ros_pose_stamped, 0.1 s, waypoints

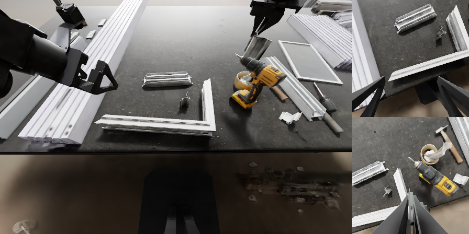R 604 -219 318, 28 -10 -95, -35 -94 -1, 9. L 446 225 277, 44 -18 -88, -38 -93 0, 99. Base. Camera 218 23 481, 50 0 -87, -1 -100 0
right_pose: {position: {x: 0.6043, y: -0.2186, z: 0.3175}, orientation: {x: 0.973, y: -0.175, z: 0.149, w: 0.024}}
right_gripper: {position: 0.0093}
left_pose: {position: {x: 0.4459, y: 0.2248, z: 0.2766}, orientation: {x: 0.951, y: -0.185, z: 0.243, w: 0.047}}
left_gripper: {position: 0.0990}
base: {forward: 0.0000, left: 0.0000, turn_left: 0.000}

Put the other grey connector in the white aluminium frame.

right_pose: {position: {x: 0.6128, y: -0.1084, z: 0.3229}, orientation: {x: 0.980, y: -0.115, z: 0.159, w: 0.021}}
right_gripper: {position: 0.0000}
left_pose: {position: {x: 0.4464, y: 0.2238, z: 0.2759}, orientation: {x: 0.950, y: -0.184, z: 0.248, w: 0.051}}
